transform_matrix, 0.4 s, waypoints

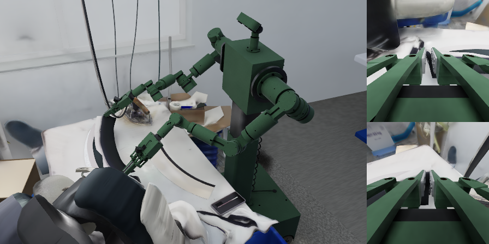R 733 -356 156, 68 -35 -64, -45 -89 0, 9. L 729 182 158, 76 10 -64, 14 -99 0, 11. Camera 906 1477 1316, -28 -78 -56, -94 34 0
right matrix: 0.574 -0.450 0.684 0.733 -0.288 -0.893 -0.346 -0.356 0.767 0.002 -0.642 0.156; gripper: 0.009
left matrix: 0.636 0.136 0.759 0.729 0.087 -0.991 0.104 0.182 0.767 0.000 -0.642 0.158; gripper: 0.011

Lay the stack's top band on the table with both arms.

right matrix: 0.603 -0.351 0.717 0.651 -0.226 -0.937 -0.268 -0.303 0.765 -0.001 -0.644 0.142; gripper: 0.000
left matrix: 0.624 0.242 0.743 0.588 0.158 -0.970 0.183 0.230 0.765 0.003 -0.644 0.143; gripper: 0.000
